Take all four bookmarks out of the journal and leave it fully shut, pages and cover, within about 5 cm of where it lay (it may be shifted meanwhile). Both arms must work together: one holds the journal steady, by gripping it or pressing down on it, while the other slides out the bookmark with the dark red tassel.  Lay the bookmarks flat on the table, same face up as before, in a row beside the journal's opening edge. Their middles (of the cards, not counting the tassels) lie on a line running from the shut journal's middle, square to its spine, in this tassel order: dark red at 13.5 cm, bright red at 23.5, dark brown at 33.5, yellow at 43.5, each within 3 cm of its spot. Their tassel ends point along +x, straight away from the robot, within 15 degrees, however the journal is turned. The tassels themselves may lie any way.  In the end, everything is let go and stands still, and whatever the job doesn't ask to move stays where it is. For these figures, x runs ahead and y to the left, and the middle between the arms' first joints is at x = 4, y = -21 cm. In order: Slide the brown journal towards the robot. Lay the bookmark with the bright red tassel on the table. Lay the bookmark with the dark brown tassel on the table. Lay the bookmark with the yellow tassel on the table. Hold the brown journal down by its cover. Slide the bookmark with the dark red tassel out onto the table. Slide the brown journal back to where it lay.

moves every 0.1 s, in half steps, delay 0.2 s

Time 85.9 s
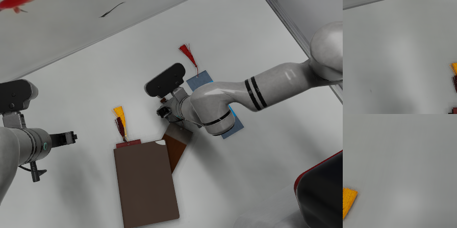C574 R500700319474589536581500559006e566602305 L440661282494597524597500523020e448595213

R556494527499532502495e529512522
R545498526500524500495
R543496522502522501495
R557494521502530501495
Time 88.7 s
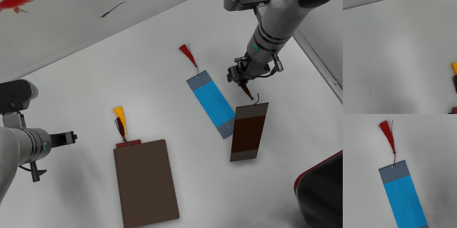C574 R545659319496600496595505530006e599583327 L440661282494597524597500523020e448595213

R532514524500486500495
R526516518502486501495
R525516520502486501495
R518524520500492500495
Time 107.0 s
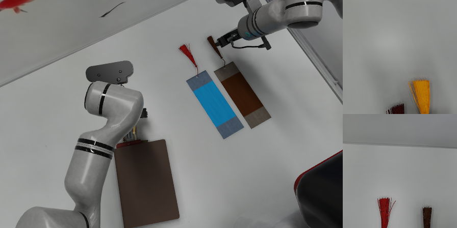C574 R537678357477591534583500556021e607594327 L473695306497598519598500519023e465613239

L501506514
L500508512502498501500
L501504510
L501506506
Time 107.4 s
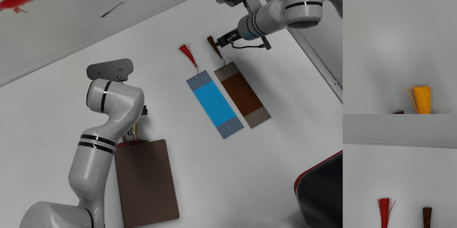C574 R537678357477591534583500556021e607594327 L474696308496598520598500520023e466613240

L500508504
L499510506
L499510506
L500508507
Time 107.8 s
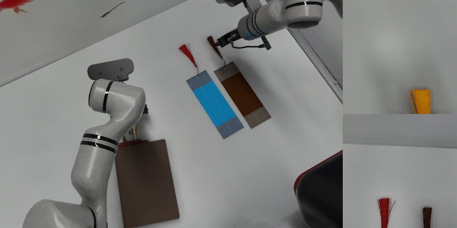C574 R537678357477591534583500556021e607594327 L473698309496598520598500521023e466614241

L501508506
L500508507
L499510506
L499510506
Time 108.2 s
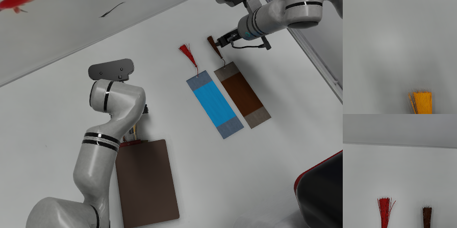C574 R537678357477591534583500556021e607594327 L473699310496598520598500521023e467614241

L500506504
L502502504
hold
hold
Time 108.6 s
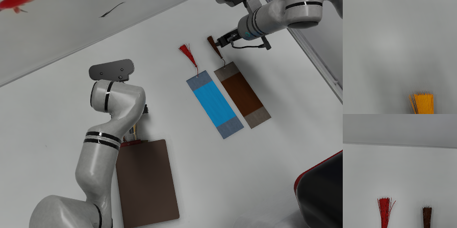C574 R537678357477591534583500556021e607594327 L473701310496598520598500521023e468615242

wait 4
L497502501
L497504501
L500506500
L500506500
L500506500
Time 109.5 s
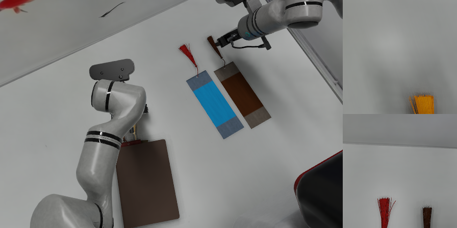C574 R537678357477591534583500556021e607594327 L473701311496598520598500520023e468615242

L500506500
L500506500
L498506499
L500500500
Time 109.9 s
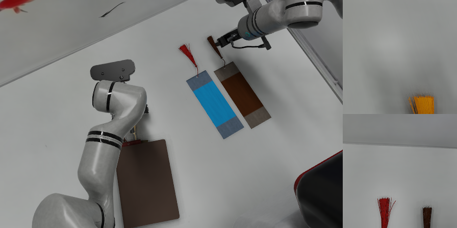C574 R537678357477591534583500556021e607594327 L473702311496598520598500520023e469615242

hold
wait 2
L500502500500500500488
L500504500500500500488
L500504500500500500480
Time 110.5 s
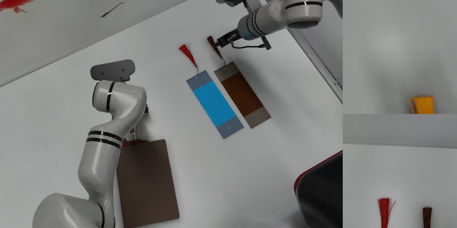C574 R537678357477591534583500556021e607594327 L473702311496598520598500520017e469615242

L500504500500500500486
L500502500500500500494
L498502499500500500494
L498502499500500500494
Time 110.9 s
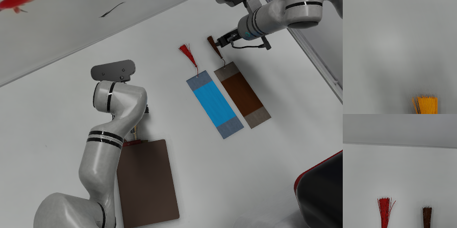C574 R537678357477591534583500556021e607594327 L473703311496598521598500520007e469616242

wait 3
L500498500504500500494
L500496500508500502494
L511496502
L522498506
L530498509
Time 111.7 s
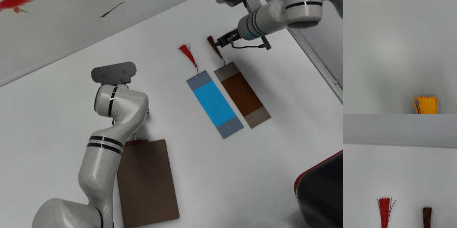C574 R537678357477591534583500556021e607594327 L474702311494597524598501521006e469617241

L525498509
L524498510501498498495
L528496512501494498495
L532496513500494500495
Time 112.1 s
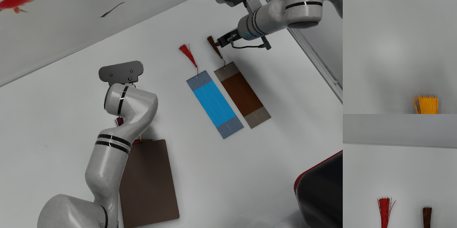C574 R537678357477591534583500556021e607594327 L478703312495597524598500522006e470617242

L526496511500494500495
L519498512500484500495
L512496515500472500495
L514494516500468500495
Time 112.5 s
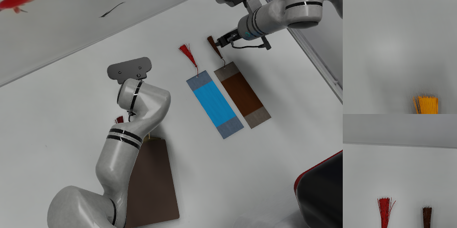C574 R537678357477591534583500556021e607594327 L483703314493597523595500530006e474618245

L515494514500468500495
L514496511499470502495
L514496511500470500495
L517494510502468501495
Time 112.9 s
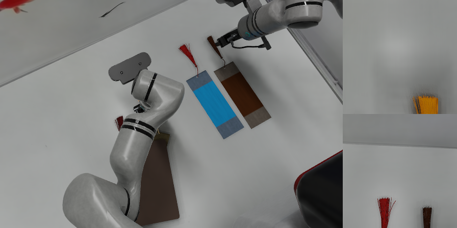C574 R537678357477591534583500556021e607594327 L485702317487597520583500555006e480618250

L516494508502468501495
L513496506500484500495
L505496503
L501492503500500500515
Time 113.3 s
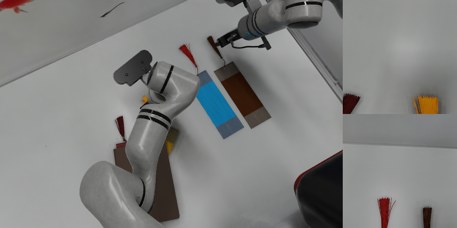C574 R537678357477591534583500556021e607594327 L487702318483597518573500568006e484617253

L501488503500500500515
L499464502500502500512
L498442499e471470505
L468434480502510501500e441472482
